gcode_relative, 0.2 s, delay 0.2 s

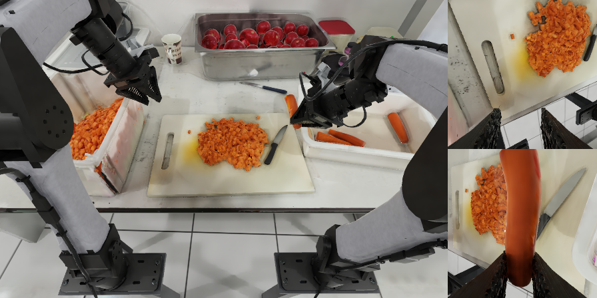R 318 -196 157, 29 50 -81, 7 -86 -51, 23. L 349 170 204, 2 -39 -92, -20 -90 38, 39. Camera -82 -2 562, 61 -1 -79, -1 -100 1

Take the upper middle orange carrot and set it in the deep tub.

T1 G91 G1 X-2.7 Y27.0 Z5.8 A3.0 B0.5 C-3.8 S0.0
T2 G91 G1 X-1.5 Y-27.8 Z-1.3 A-3.8 B1.4 C-1.3 S68.0
